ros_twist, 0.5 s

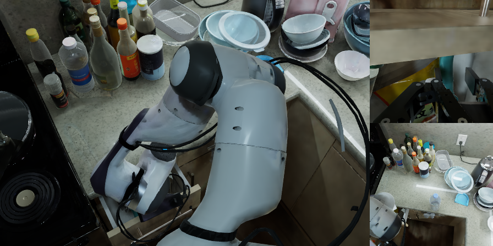R 314 240 -93, -5 33 -94, -51 80 31, 38. Camera -118 73 1030, 55 0 -83, 1 -100 0

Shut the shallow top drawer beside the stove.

twist: {linear: {x: 0.000, y: 0.000, z: 0.001}, angular: {x: 0.00, y: 0.00, z: 0.00}}
gripper: {position: 0.038}
